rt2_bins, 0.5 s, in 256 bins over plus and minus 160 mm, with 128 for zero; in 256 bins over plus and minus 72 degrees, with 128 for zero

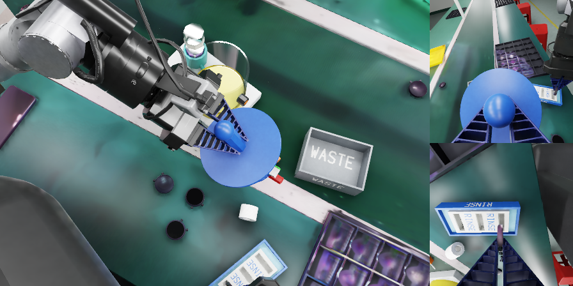R 197 -115 73, 2 21 -98, -100 4 -1, 9. L 338 50 302, 33 -83 -45, -95 -28 -17, 22. Camera 188 -68 869, 21 24 -95, 75 -66 0

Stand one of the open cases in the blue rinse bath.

0 127 129 107 128 128 128 255 128 128 128 128 128 128 255
